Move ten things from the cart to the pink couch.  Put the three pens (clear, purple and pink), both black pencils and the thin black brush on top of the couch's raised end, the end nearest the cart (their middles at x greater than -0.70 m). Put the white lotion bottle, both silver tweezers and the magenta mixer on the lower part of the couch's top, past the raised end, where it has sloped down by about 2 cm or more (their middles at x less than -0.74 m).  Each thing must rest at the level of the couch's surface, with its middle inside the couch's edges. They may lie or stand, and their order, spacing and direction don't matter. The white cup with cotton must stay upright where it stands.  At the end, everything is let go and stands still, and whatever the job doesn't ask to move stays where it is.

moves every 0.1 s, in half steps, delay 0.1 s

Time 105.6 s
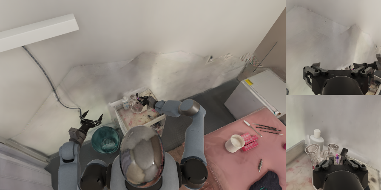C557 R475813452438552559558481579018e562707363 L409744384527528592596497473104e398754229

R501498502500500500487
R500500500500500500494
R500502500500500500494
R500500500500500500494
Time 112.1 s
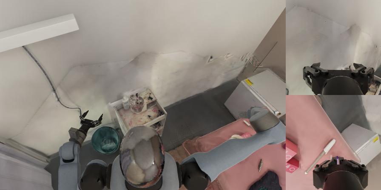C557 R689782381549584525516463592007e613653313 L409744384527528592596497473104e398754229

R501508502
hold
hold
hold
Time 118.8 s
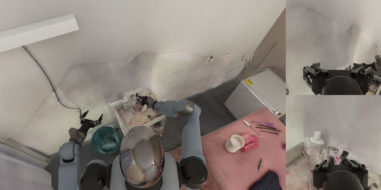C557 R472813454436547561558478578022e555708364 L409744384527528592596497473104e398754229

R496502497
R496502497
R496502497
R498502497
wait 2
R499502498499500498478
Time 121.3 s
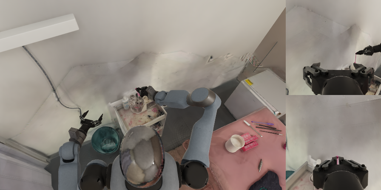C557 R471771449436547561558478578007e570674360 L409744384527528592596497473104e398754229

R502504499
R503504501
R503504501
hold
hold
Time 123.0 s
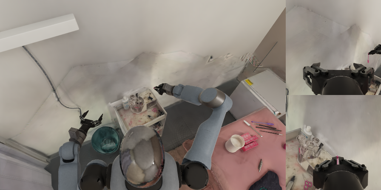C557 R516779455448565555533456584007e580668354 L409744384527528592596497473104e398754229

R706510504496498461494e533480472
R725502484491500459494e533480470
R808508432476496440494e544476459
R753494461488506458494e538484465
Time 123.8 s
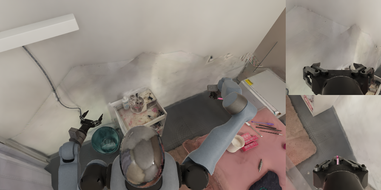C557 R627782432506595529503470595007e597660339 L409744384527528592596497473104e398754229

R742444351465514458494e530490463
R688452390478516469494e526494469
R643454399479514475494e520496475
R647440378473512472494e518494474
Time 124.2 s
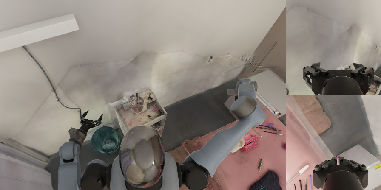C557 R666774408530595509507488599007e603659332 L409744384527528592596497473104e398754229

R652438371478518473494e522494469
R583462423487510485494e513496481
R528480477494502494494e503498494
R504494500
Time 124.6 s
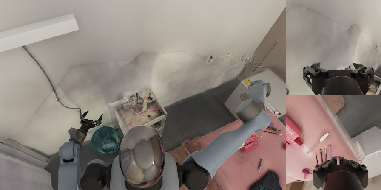C557 R689765388544589493515501599008e606659329 L409744384527528592596497473104e398754229

hold
hold
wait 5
R504518495
R509538492
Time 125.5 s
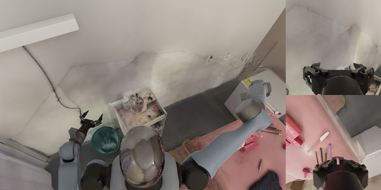C557 R689765388544589493514501599007e606660329 L409744384527528592596497473104e398754229

R515556485
R515554487
R511542491
R507532496
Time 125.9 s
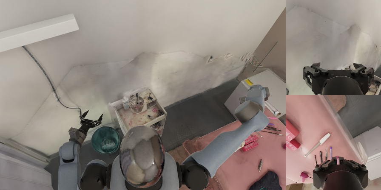C557 R692775386544589493514501599007e607665330 L409744384527528592596497473104e398754229

R504528500
R503526498
R503522498
R502516499
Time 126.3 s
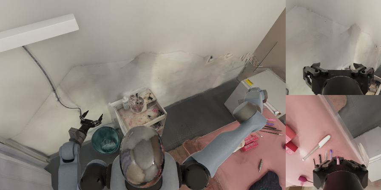C557 R692780385544589493514501599007e608668331 L409744384527528592596497473104e398754229

R502514499
R502516499
R502516499
R502512499
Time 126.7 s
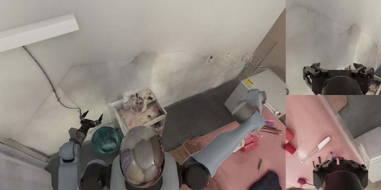C557 R692783385544589493514501599007e608670332 L409744384527528592596497473104e398754229

R503506501
hold
hold
hold
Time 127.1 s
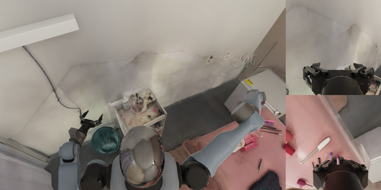C557 R693785385544589493514501599007e608671332 L409744384527528592596497473104e398754229

hold
R500500500503502501516
R500500500502502499516
R499500498500500500513
hold
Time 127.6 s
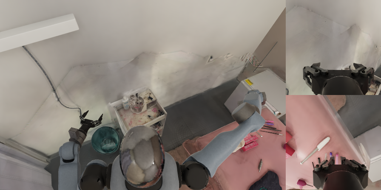C557 R693785385544589493515500599020e608671332 L409744384527528592596497473104e398754229

hold
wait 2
R492480502
R482460505501500502500
R479438512504502507500
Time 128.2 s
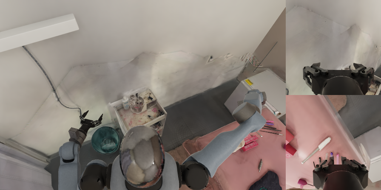C557 R692782385544589493515500599022e608669331 L409744384527528592596497473104e398754229

R480432513507504512500
R491458509505504509500
R503486501
R501502497
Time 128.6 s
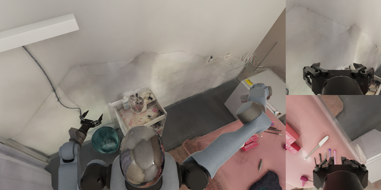C557 R689772387539592495516499599022e608663328 L409744384527528592596497473104e398754229

hold
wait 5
R485506515504498503500e497500504
R443524562514494508500e491502512
R380548625523488517500e480506530
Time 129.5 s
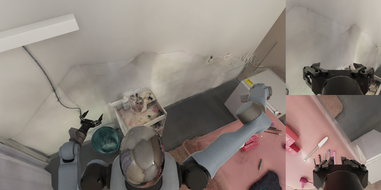C557 R687773390538593498516496599022e608664329 L409744384527528592596497473104e398754229

R306566678534484527500e468514545
R241576705542484538500e460520555
R328550619524488526500e474514535
R293550614523490528500e470520540
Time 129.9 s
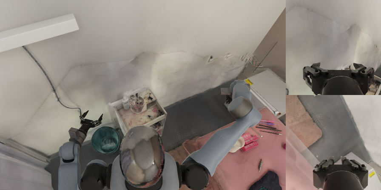C557 R648785425517596524510474596022e602666337 L409744384527528592596497473104e398754229

R196554657535494547500e458534551
R246542608522490536500e461524545
R243534578519496538500e461528540
R170532587527508556500e451548548
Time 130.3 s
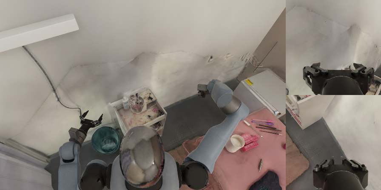C557 R600792450492590543516459590022e594671346 L409744384527528592596497473104e398754229

R223530550515496542500e455536542
R239524513506502540500e456540536
R198510514505520554500e448558538
R242512486500502541500e452540534
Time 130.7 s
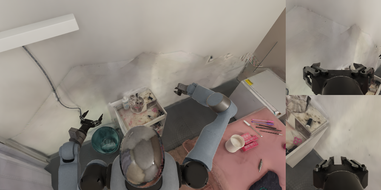C557 R544795462467576556538456581022e587679353 L409744384527528592596497473104e398754229

R274510462495506537500e456542527
R270500462490524544500e452558525
R293506442489506534500e455542523
R329504433485506527500e462540514
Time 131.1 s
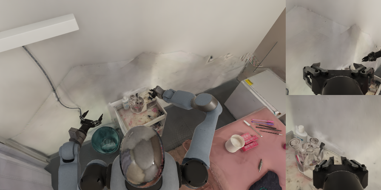C557 R493796456450565557555473579022e576690359 L409744384527528592596497473104e398754229

R343494441482520529500e461548513
R302494405479510532500e449550515
R360498418482506521500e464540509
R431500454488504511500e481524504
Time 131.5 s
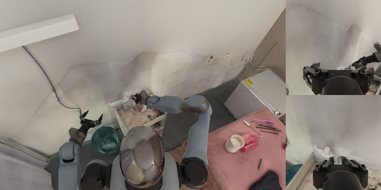C557 R462795443444561555567494574022e568698362 L409744384527528592596497473104e398754229

R470498480496500505500e492508502
R492500493
R495500496
R495502496
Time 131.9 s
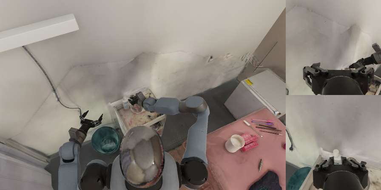C557 R456795440442561554568499573022e566701362 L409744384527528592596497473104e398754229

R495502496
R495502496
R498500497
hold
hold
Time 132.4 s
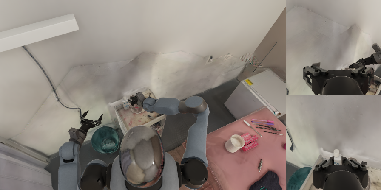C557 R455795439442561554568499574022e566701363 L409744384527528592596497473104e398754229

hold
hold
R488512511500500500523
R478524522500500500523
R471534530500500500516
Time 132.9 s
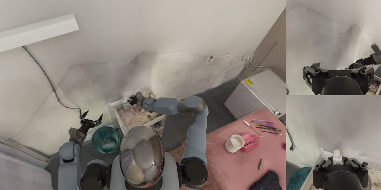C557 R453796440442561553567499574035e564702363 L409744384527528592596497473104e398754229

R474534535
R481526531
R487520526
R488516523e468506504
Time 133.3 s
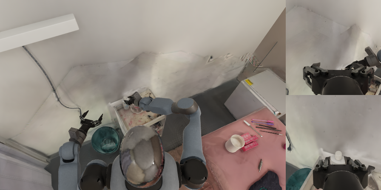C557 R448802445442562553567499574044e556707364 L409744384527528592596497473104e398754229

R487514519e468504504
R493510516
R496508518
R495512512
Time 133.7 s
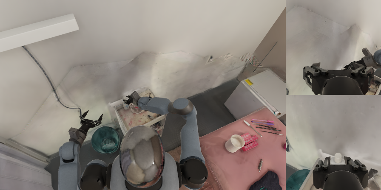C557 R445805448442561553567499574044e550708364 L409744384527528592596497473104e398754229

R494512510
R494510510
R496508509
R498506505
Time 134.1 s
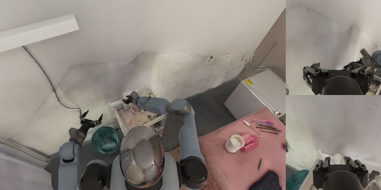C557 R444807449442561554567499574044e548710364 L409744384527528592596497473104e398754229

R502504503
hold
hold
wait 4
R500500500500500500460
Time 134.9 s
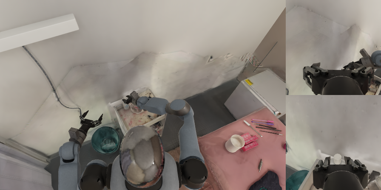C557 R444807450442561554567499574044e547711364 L409744384527528592596497473104e398754229

R500500500500500500460
R500500500500500500468
R500500500500500500478
R500500500500500500478
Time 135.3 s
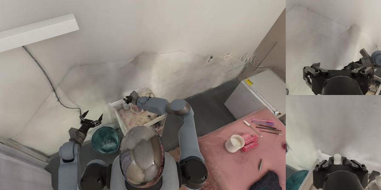C557 R444807450442561554567499574023e547710364 L409744384527528592596497473104e398754229

R500500500500500500478
R500474500
R500446500
R497412504
R496398505
R496392500
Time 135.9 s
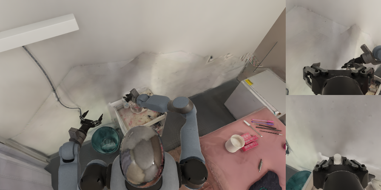C557 R444797450443562553568499574023e551703365 L409744384527528592596497473104e398754229

R497390499
R499388498
R502388495
R513390490
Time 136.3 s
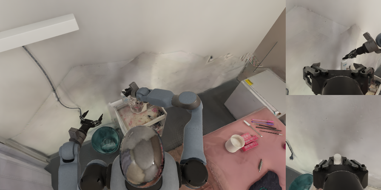C557 R445777449443562553568499574023e557691365 L409744384527528592596497473104e398754229

R522392490e554454486
R542400493e564460480
R553408493
R564414496
